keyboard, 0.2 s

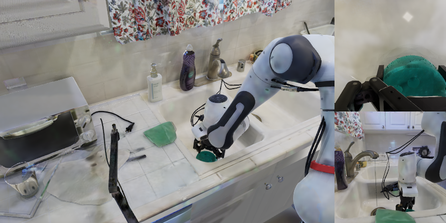R 190 906 744, 0 100 -1, 91 0 -41, 79. Camera 957, 0 64 77, 100 0 0

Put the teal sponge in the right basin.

> d5 r34 w4 e4 x40
